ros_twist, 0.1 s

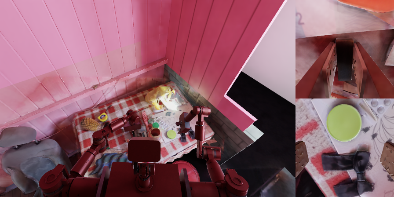R 489 -259 134, 2 24 -97, 100 -3 1, 74. L 498 129 14, -8 -2 -100, 26 -97 0, 16. Camera -80 -17 1224, 63 2 -78, 3 -100 0

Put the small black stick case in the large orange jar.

right_twist: {linear: {x: 0.000, y: 0.000, z: 0.000}, angular: {x: 0.00, y: 0.00, z: 0.00}}
right_gripper: {position: 0.074}
left_twist: {linear: {x: -0.002, y: 0.000, z: 0.043}, angular: {x: 0.00, y: 0.00, z: 0.00}}
left_gripper: {position: 0.006}
